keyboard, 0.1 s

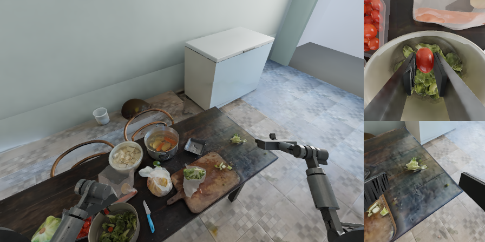R 499 825 650, -1 68 73, 100 1 1, 96. L -394 966 301, 1 100 1, 83 -1 56, 20. Base. Camera 1090, 0 71 71, 100 0 0

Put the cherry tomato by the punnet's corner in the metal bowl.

L> d3 f17 s3 q1 x1
